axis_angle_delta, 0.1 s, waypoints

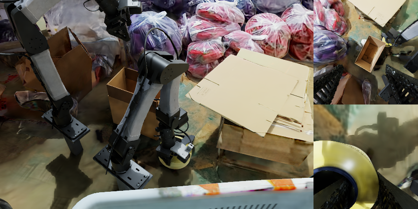R 206 -226 49, -8 -23 -97, -99 -6 10, 47. L 304 62 510, 38 -28 -88, -77 -63 -13, 93. Camera -252 -512 929, 55 44 -71, 62 -79 0

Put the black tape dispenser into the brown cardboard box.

right position: -0.4 -1.1 4.1; rotation: -0.18 -0.23 0.96 6.4; gripper: 0.2
left position: 0.1 0.0 -0.1; rotation: -0.84 0.53 0.14 0.5; gripper: 9.4
